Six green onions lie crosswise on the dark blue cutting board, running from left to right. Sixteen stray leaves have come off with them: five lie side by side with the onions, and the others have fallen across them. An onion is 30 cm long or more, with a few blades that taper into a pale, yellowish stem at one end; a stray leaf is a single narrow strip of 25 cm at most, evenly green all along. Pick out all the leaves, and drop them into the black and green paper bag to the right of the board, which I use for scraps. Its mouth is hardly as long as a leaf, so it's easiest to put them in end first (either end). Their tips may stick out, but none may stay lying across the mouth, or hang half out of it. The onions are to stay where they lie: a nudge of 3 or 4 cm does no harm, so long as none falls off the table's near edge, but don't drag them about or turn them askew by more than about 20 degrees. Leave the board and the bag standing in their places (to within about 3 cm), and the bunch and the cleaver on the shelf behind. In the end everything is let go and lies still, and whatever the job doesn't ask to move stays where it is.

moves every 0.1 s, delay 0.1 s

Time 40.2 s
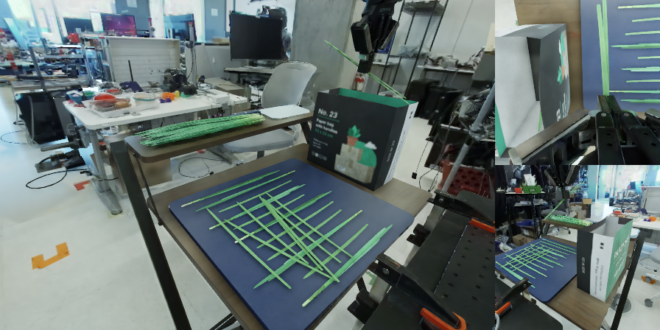C528 R563514392503599512420510440006e614402288

R525469533510499507495
R524473533509499506495
R516482522506499505495
R514487524506499505495
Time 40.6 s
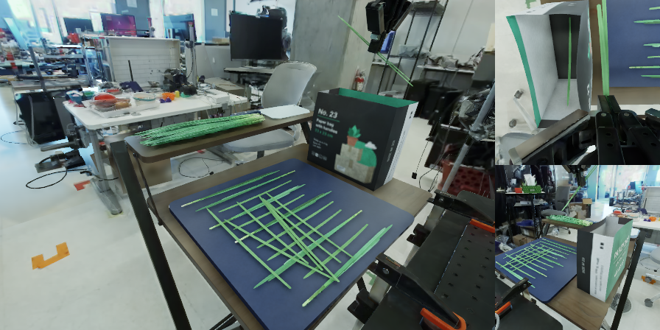C528 R571506403499598522419512443006e618400287

R514491528506499506495
R515500533507499506495
R518509537507499507495
R515523534507499506495
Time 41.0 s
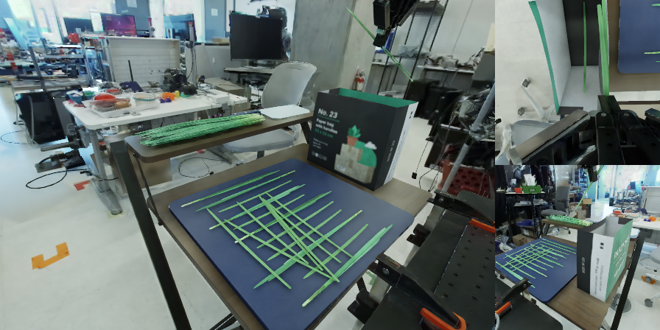C528 R577504412495595529417513445006e619401289

R512533531506499506495
R508540524506499505495
R505540517506499505495
R503532510505499504495
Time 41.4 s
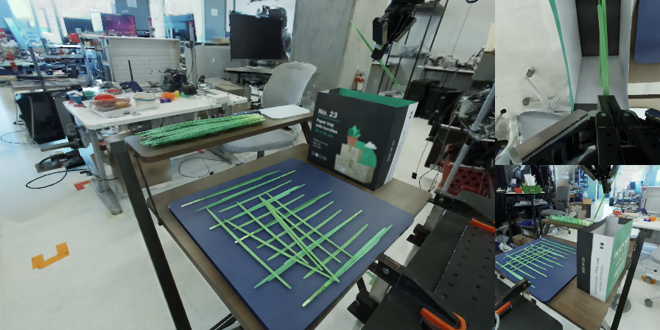C528 R581512420492594534416512447006e617404294

R501526505504499504495
R500520503504499504495
R499516502503499504495
R499513501503499503495
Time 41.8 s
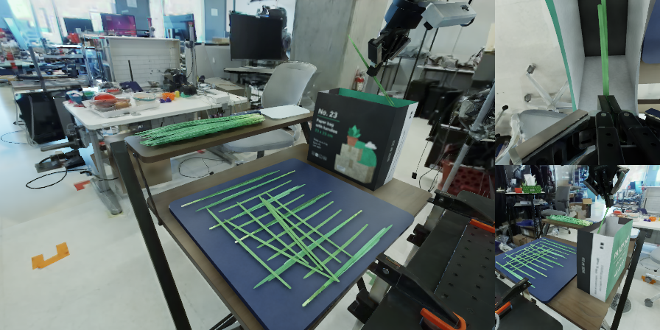C528 R581521422490592538415513448006e615406299

R500511500503498503495
R500509500502498503495
R500509499502498503495
R500508500502499502495
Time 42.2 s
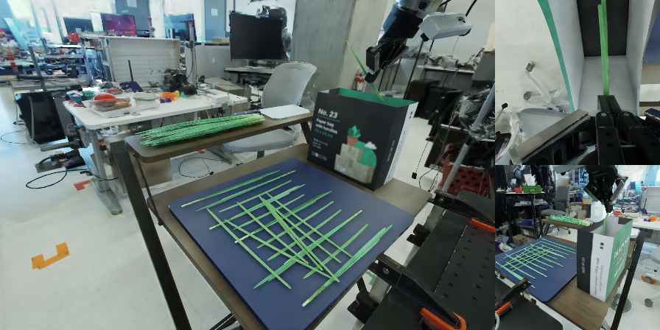C528 R581525422489591539415512448006e614408301

R500506500502499502495
R500506499502499502495
R499505499502499502495
R500504499502499502495
